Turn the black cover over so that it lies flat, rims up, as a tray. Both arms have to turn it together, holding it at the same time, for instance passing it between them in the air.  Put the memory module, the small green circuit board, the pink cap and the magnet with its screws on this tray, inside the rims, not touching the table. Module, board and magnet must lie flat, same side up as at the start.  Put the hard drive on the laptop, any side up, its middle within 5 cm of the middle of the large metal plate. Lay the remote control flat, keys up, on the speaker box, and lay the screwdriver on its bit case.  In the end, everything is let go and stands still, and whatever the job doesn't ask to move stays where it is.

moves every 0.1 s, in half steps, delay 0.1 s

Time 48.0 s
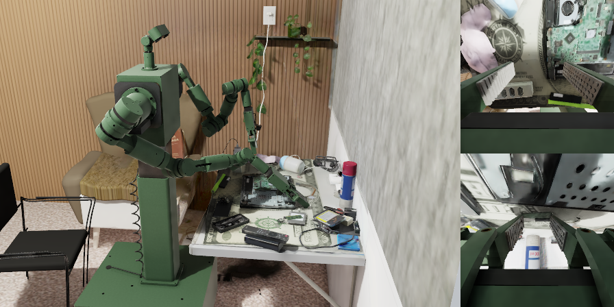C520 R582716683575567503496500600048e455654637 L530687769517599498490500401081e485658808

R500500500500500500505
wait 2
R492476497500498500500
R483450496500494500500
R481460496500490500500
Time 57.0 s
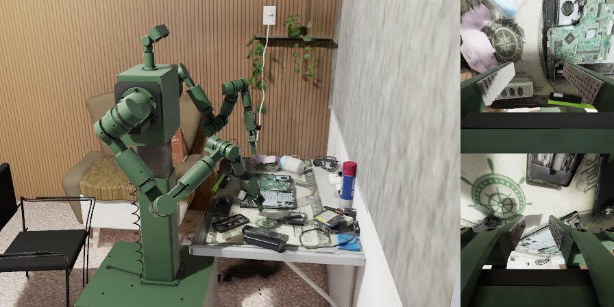C520 R526707656529585545426490566043e444667584 L530687769517599498490500401081e485658808

R625494485480552518500
R619498486481550516500
R617500486481548516500e589394610
R581506490485534512500e559412593
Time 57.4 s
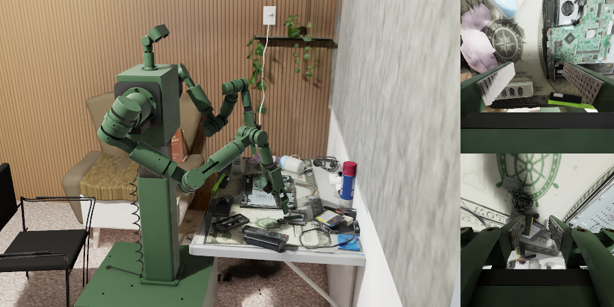C520 R557708652528595515464496593043e468650604 L530687769517599498490500401081e485658808

R550512501491520507500
R522510500496508504500
hold
hold
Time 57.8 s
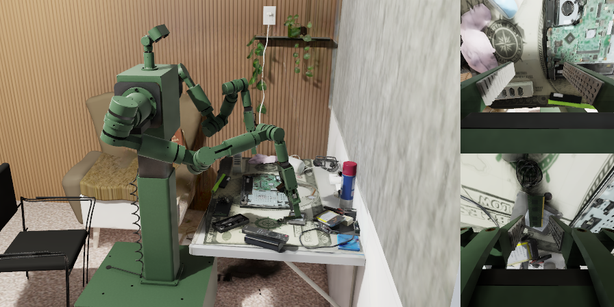C520 R566710651525597506477500597043e476637617 L530687769517599498490500401081e485658808

hold
R504518500
R508536499
R502522500
R500504500
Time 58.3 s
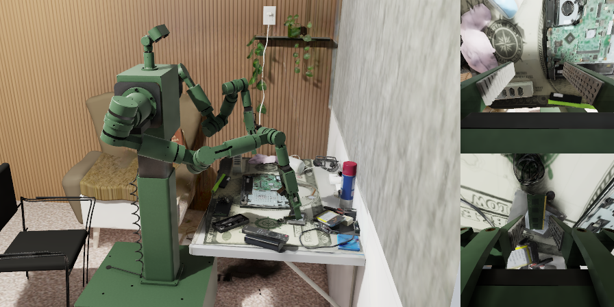C520 R567714651525597506477500597043e476637618 L530687769517599498490500401081e485658808

hold
hold
R500502500
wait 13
R500500500500500500495
R500498500500500498495
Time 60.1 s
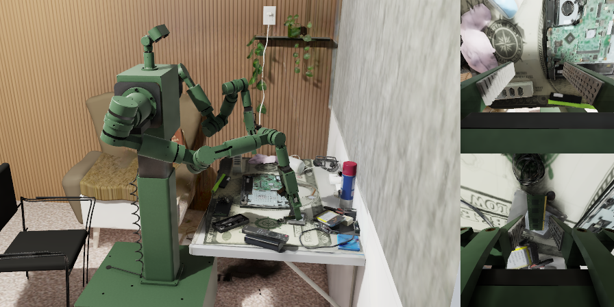C520 R567714651525597506477500597043e476637618 L530687769517599498490500401081e485658808

R500500500500500498491
R500502500500502500491
R500500500500502500491
R498502500500500500491
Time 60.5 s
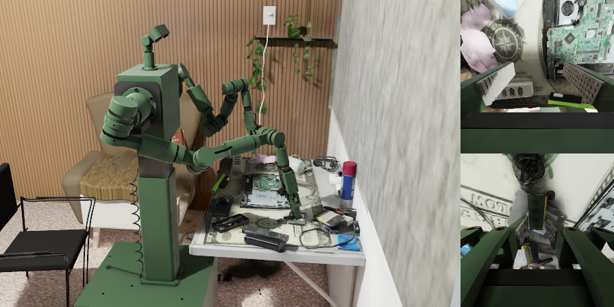C520 R567714651525597506476500597031e476637618 L530687769517599498490500401081e485658808

R498498500500500500491
R498500500500500500495
R500500500500500500495
R500500500500500500495
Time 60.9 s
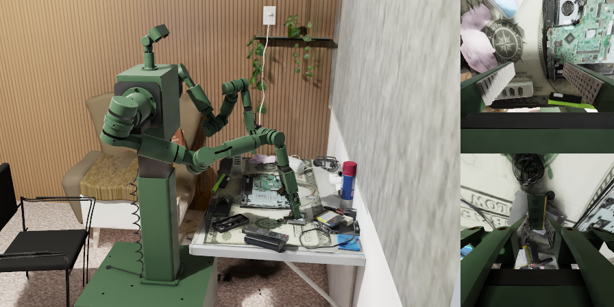C520 R567714651525597506477500597029e476637618 L530687769517599498490500401081e485658808

R500500500500500500505
hold
hold
hold
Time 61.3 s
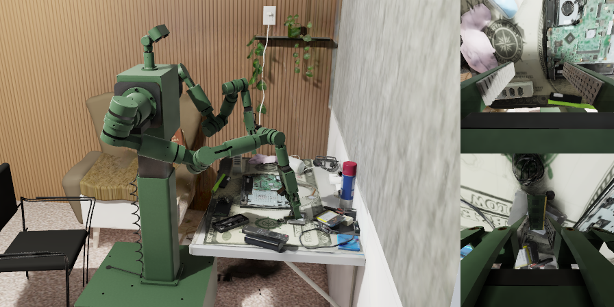C520 R567714651525597506477500597029e476638617 L530687769517599498490500401082e485658808

R488474503500496500500
R477448506500490500500
R442454520500474498500
R405466534500458498500
R393486535502454500500
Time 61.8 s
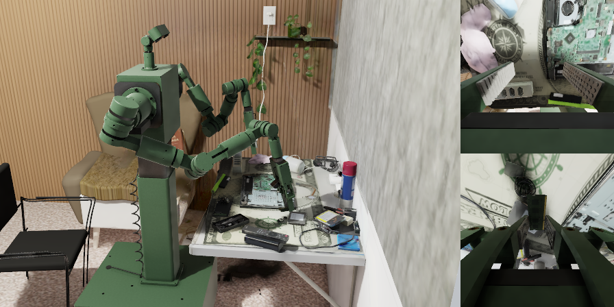C520 R557705654524597509462501592029e473643613 L530687769517599498490500401082e485658808

R391498535502452500500
R389502535500452500500e450560499
R387502537500452500500e448554507
R386500542502452500500
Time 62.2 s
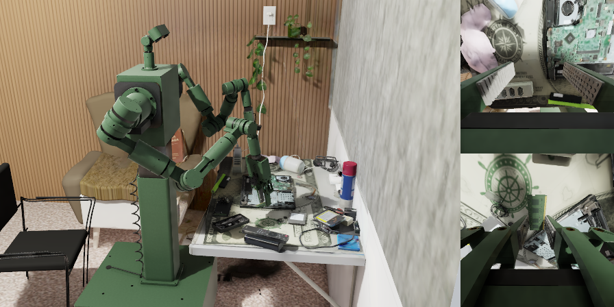C520 R533704662518597518431500572029e463656609 L530687769517599498490500401082e485658808

R385500538500452500500
R389500535500454500500
R387500535500452498500
R393504535500454498500e457530512
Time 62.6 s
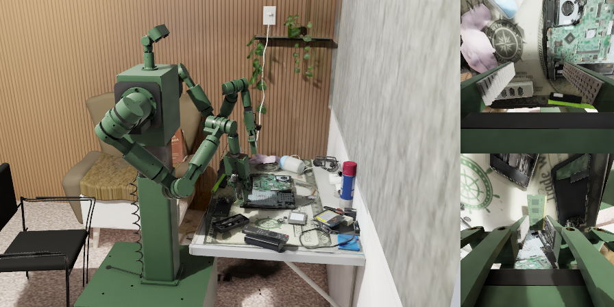C520 R511704670511597523411500546029e456662609 L530687769517599498490500401082e485658808

R397508534502456500500e457528516
R428514525502470500500
R457520512500484500500
R478512504500492500500
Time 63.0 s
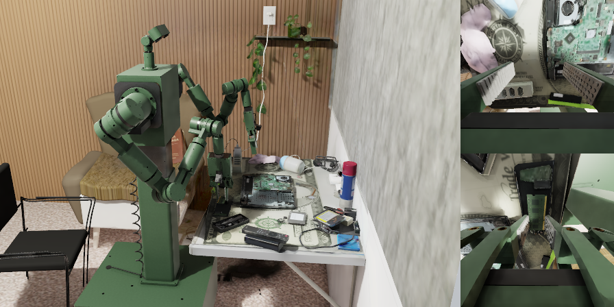C520 R490707677504597526401500515029e448668610 L530687769517599498490500401082e485658808

R494502501
hold
hold
R500516498
R500534498
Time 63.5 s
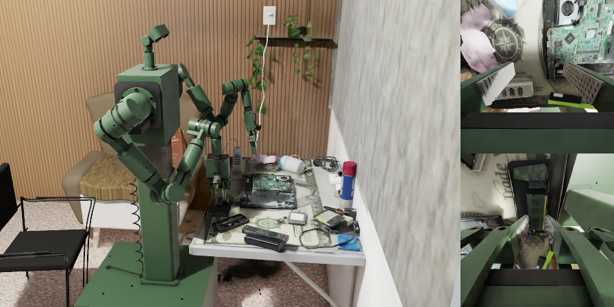C520 R488708678504597526401500513029e446669610 L530687769517599498490500401082e485658808

R498534498
R498530498
R500516498500498500514
R500504498500498500514
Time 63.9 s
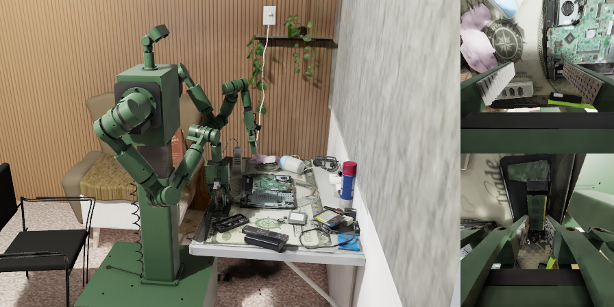C520 R488714678504596526401500513029e443671608 L530687769517599498490500401082e485658808

R500500500500500500511
hold
hold
hold
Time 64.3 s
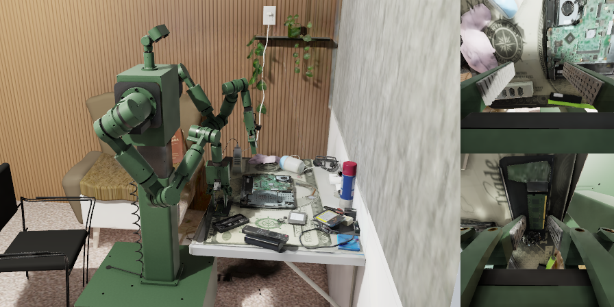C520 R488715677503597526401500512041e444670607 L530687769517599498490500401082e485658808

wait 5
R516476496502502500500
R531452493504502500500
R571460487510504497540
R604476478516504494540
R616488470518506494534
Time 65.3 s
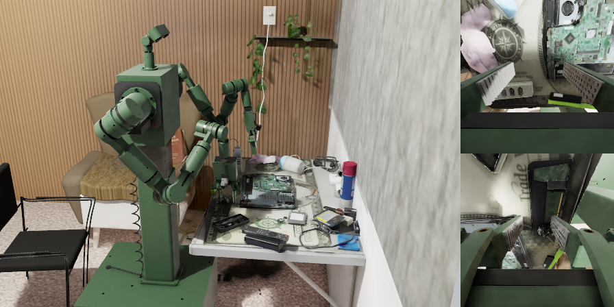C520 R499708675505595531401501515061e449667606 L530687769517599498490500401082e485658808

R620498470516506494515e524484481
R616502470516506494505e527482489
R614500475518506494500
R614500471516506494500
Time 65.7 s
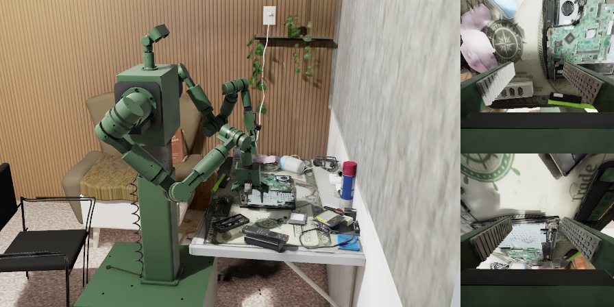C520 R525707669511589543402503519084e456663601 L530687769517599498490500401082e485658808

R614500471516506494500
R614500473516506494500
R614500473516506496500
R610506473516506496500
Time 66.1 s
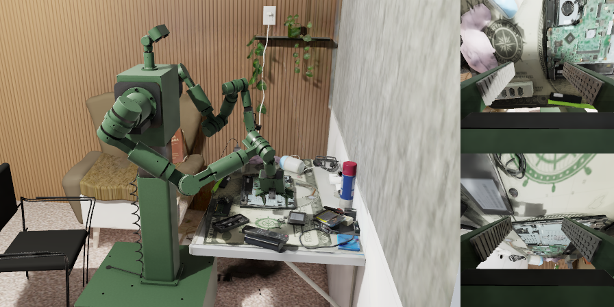C520 R551708663517583554403504524084e465654599 L530687769517599498490500401082e485658808

R604512476516506494500
R567520483510502497500
R533526493504500500500
R516516498
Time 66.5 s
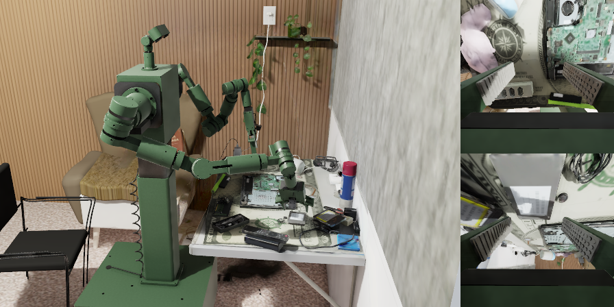C520 R569712659520577561404504527084e475641602 L530687769517599498490500401082e485658808

Re498502504
Re496510500
hold
hold
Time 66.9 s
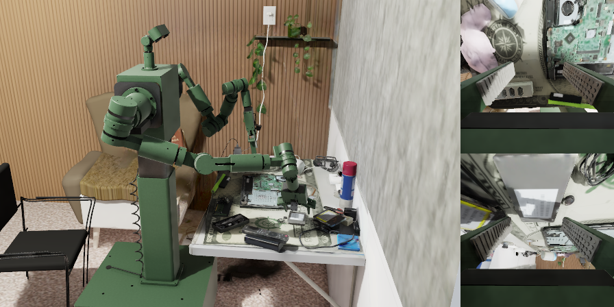C520 R570713659520577561404503528084e477638604 L530687769517599498490500401082e485658808

hold
hold
hold
R500512500
R500526500
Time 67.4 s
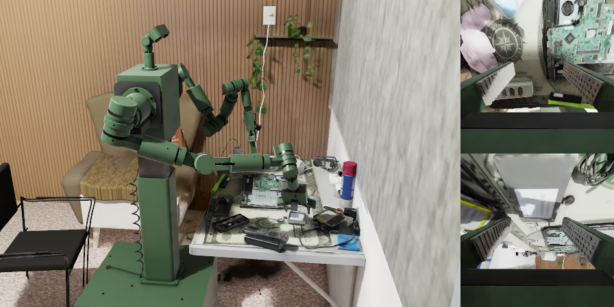C520 R570714659520577561404504528084e477637604 L530687769517599498490500401082e485658808

R500516500500498500492
R500502500500498500492
R500498502500500500484e496506498
R500500502500500500484e496510496
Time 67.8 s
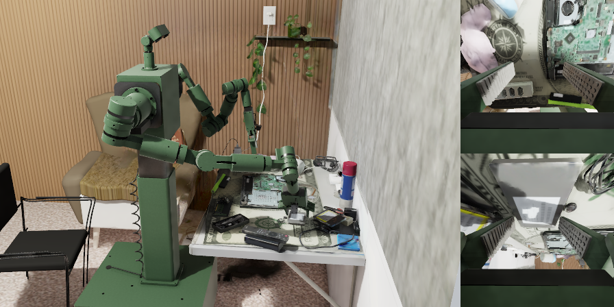C520 R570716658520577561404504527074e478636605 L530687769517599498490500401082e485658808

R500500500502500500484
R500500500500500500486e495506494
R498502500500502500492
R498500500500502500492
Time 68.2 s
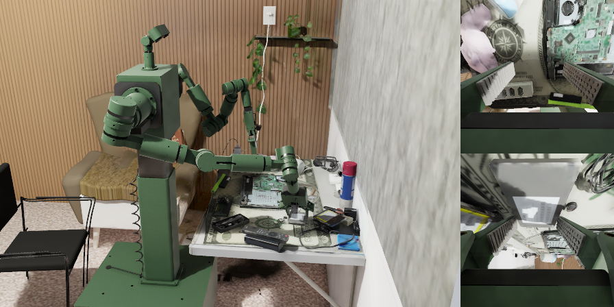C520 R570716659520577561404504527070e478636605 L530687769517599498490500401082e485658808

R500502498500500500492e502496496
Re502494498
hold
hold
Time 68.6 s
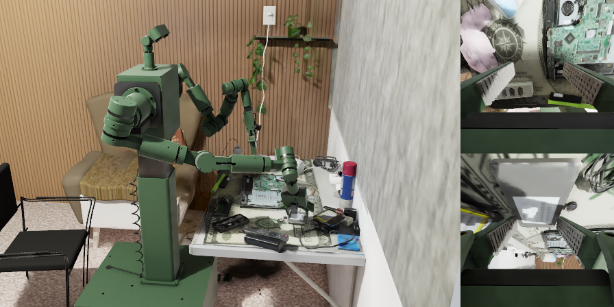C520 R570716659520576561404504527070e478637605 L530687769517599498490500401082e485658808

hold
R495474509
R489446515
R466448546500494500490
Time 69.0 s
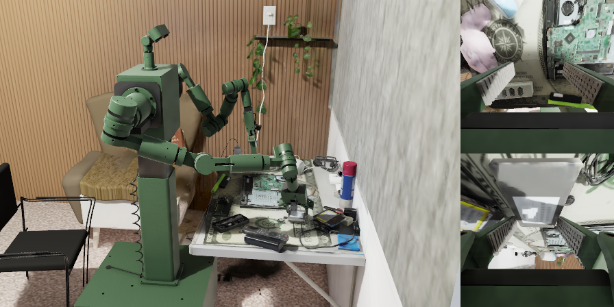C520 R570714659520577561404504527070e477638604 L530687769517599498490500401082e485658808

R443454576500490500490
R431476591502488500490
R425494598502486500490
R425500598500488500490
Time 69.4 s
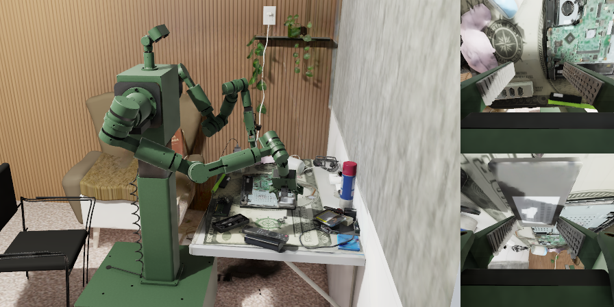C520 R558704675516577562402504520070e471648607 L530687769517599498490500401082e485658808

R424500600500488500490
R423506596502486500490
R427510592502488502490
R448516565500492502490
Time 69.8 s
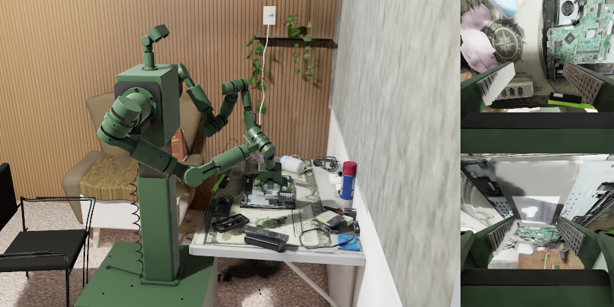C520 R545705692512577563401505513070e465654614 L530687769517599498490500401082e485658808

R466522542500494500490
R478514522
R487502511
R491498507
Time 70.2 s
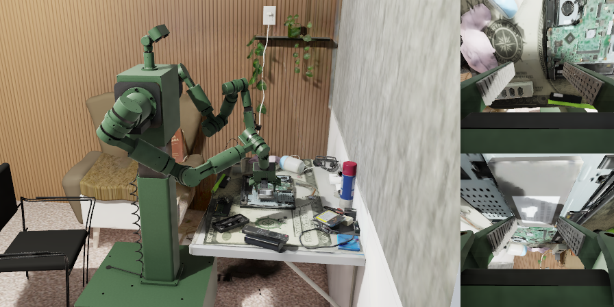C520 R539708701509577563401504509070e462656618 L530687769517599498490500401082e485658808

R491498507
R491500507
R491500507
R494498505
R496500502
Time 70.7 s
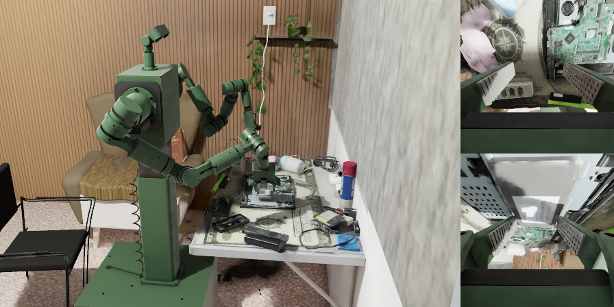C520 R538708701509577564400504509070e462656618 L530687769517599498490500401082e485658808

hold
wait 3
R498512500
R496522498
R498514496500500500514
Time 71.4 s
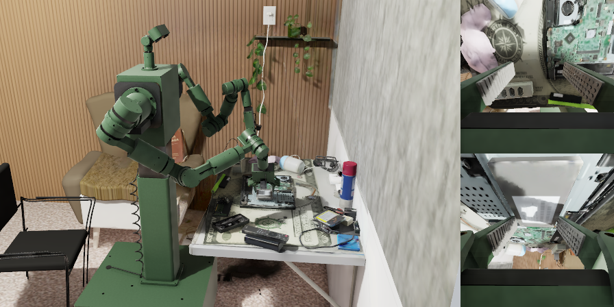C520 R538709702509576564400504509070e462657618 L530687769517599498490500401082e485658808

R500504498500500500511
R500502500500500500509
hold
hold
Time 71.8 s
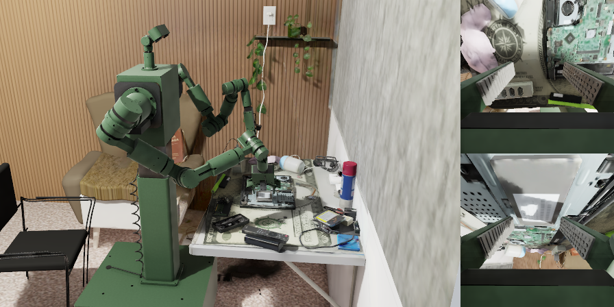C520 R537711701509576564400504509079e461657618 L530687769517599498490500401082e485658808

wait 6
R492482479494492499500 L533510493500500498495
R482462458488486497500 L565520487502498496495
R473458426479478494500 L595528486505498493495
R464462401471472493500 L615534481507500493491
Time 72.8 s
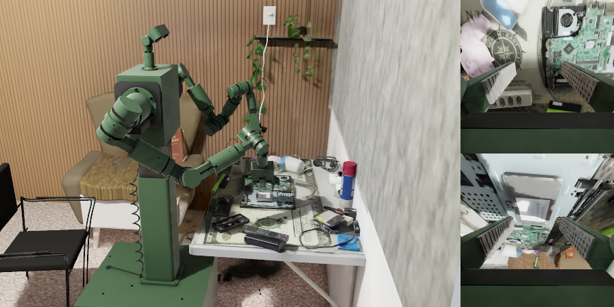C520 R534706694505581559400506500079e463656615 L541691766519598499490501400077e487655808

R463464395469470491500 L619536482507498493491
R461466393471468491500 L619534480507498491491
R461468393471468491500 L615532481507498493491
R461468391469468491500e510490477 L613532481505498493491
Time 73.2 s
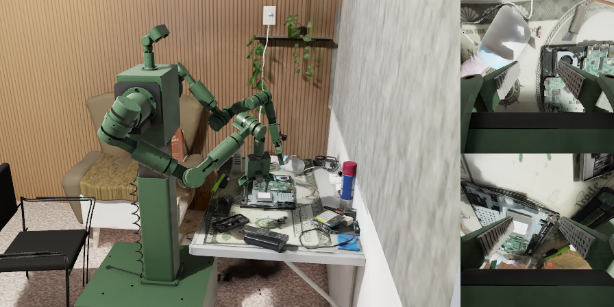C520 R526700674498591541403509477079e467652608 L564698762525597503491506401065e493647805

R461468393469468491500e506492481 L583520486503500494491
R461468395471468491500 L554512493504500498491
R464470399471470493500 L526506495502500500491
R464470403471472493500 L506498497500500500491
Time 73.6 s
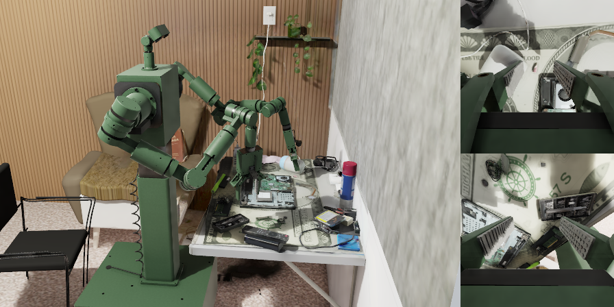C520 R515692647497599515414505449079e468650601 L583704759528596507492509401050e499637796

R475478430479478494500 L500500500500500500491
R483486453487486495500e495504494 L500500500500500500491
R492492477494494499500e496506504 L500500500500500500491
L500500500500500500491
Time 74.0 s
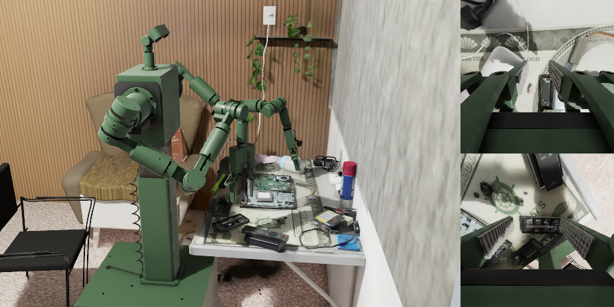C520 R510688633500600500422500437079e468650597 L583704759528596507492509401036e499636796

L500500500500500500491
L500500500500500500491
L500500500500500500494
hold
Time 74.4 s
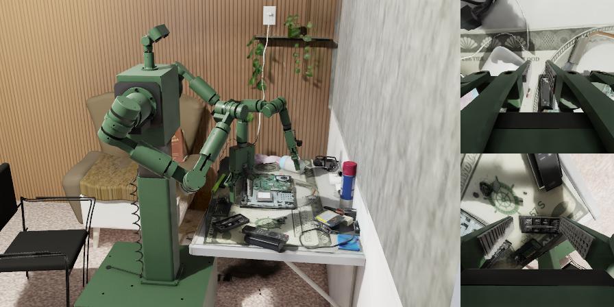C520 R510688633500600500423500437079e468650597 L583704759528596507492509401024e499636796

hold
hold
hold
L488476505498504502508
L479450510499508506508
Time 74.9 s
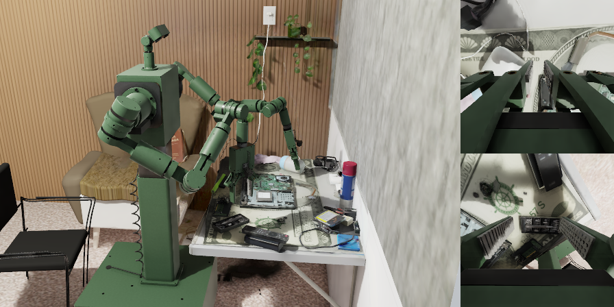C520 R510688633500600500423500437079e468650597 L583704759528596507492509401019e499636796

L445468530496518517506
L412490545490530525500
L426534542492524521500
L452566527495514513500
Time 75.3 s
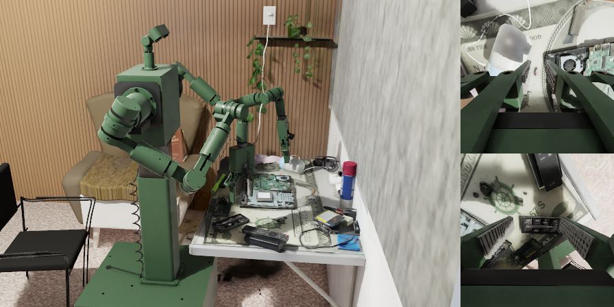C520 R510688633500600500423500437079e468650597 L569699766515599499475503403026e499639805

L471564515497508508500
L490550505
L496526502
L498506502
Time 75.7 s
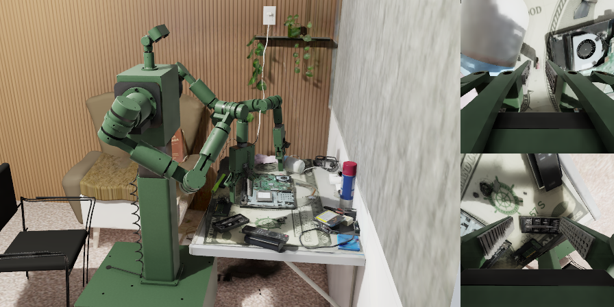C520 R510688633500600500423500437079e468650597 L564710768510599496470499405026e495645810

hold
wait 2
L502514500500504500500
L502526502
L498528502500502500500
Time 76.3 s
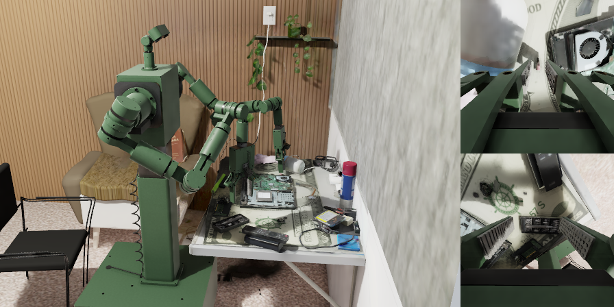C520 R510688633500600500423500437079e468650597 L565711768510599496468499405026e495645810

L498526500
L498514502
hold
hold
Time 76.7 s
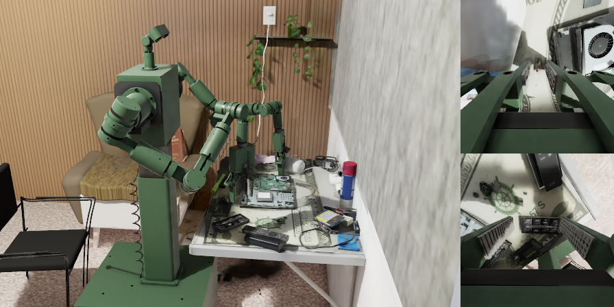C520 R510688633500600500423500437079e468650597 L565716769510599496468499405026e494647811

hold
hold
L500502500
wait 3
L500506500
L500508500
L500504500500502500495
L500500500500502500495
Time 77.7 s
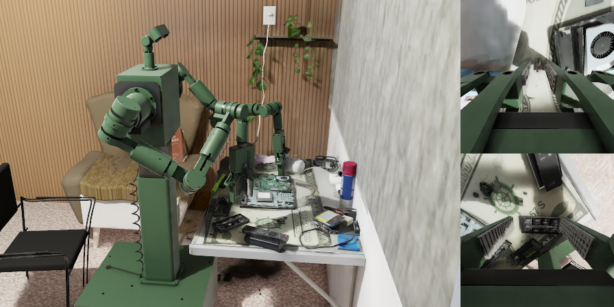C520 R510688633500600500423500437079e468650597 L565717769510599496467499405026e493647811

L500500500500500500495
L498500498500500500491
L498496500500500500491
L500500500500500500491
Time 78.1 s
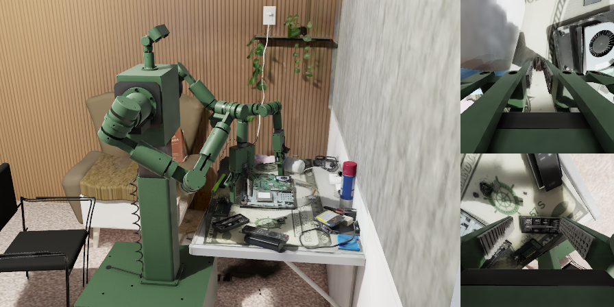C520 R510688633500600500423500437079e468650597 L564717769510599496467499406015e493647811

L500500500500500500495
L500500500500500500495
L500500500500500500495
L500500500500500500495
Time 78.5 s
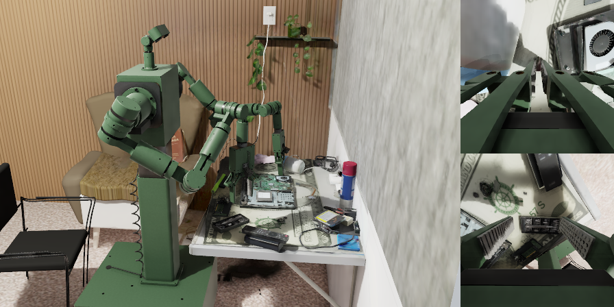C520 R510688633500600500423500437079e468650597 L564717769510599496467499406009e493647811

L500500500500500500495
L500500500500500500505
L500502500
hold
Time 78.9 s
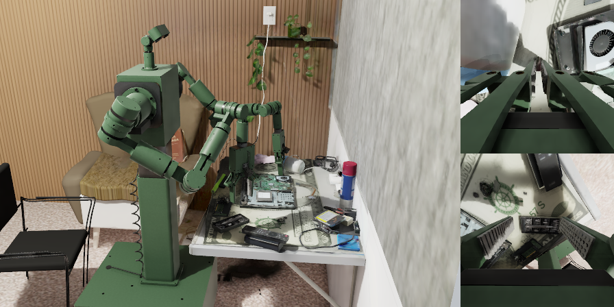C520 R510688633500600500423500437079e468650597 L564717769510599496467499406009e493647811

hold
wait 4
L493470491500504500500
L488438481500508500500
L464442443500522500500
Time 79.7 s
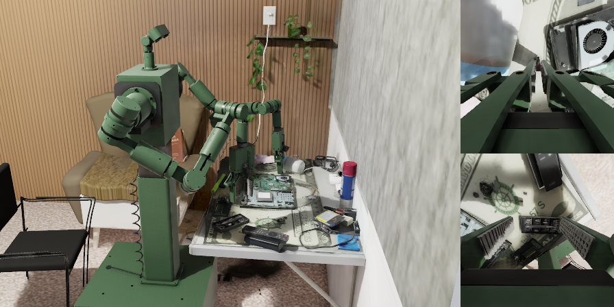C520 R510688633500600500423500437079e468650597 L563712768509599496465499406009e494647810

L439456410500536500500
L430480400500540500500
L425494395500544500500
L423500395500544500500
